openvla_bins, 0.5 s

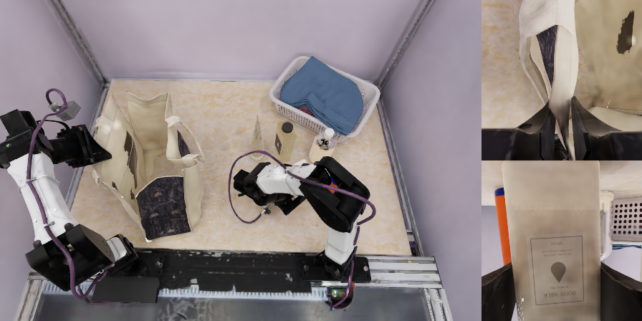R 199 62 961, 66 -6 75, -52 -77 38, 75. L -372 -16 825, 39 -23 89, 90 -13 -42, 15. Camera 965, -1 -48 -88

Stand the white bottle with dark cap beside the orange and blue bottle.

126 131 131 125 124 131 255 128 128 128 126 129 128 141
